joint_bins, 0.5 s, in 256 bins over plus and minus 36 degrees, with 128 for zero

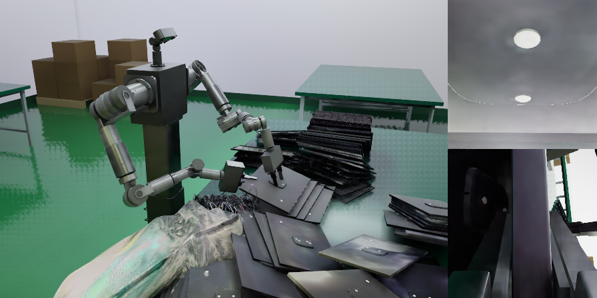R joints 120 -77 -145 -93 -13 33 -32, 490 -8 117, 82 52 -23, 31 -7 95, 10. L joints -133 -109 149 -60 -13 88 126, 600 44 109, 30 -1 -95, 11 99 3, 71. Camera 944 -1677 905, -32 88 -34, 94 34 0

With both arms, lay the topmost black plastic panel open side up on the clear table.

150 146 117 123 182 117 114 19 124 128 130 129 124 128 126 178
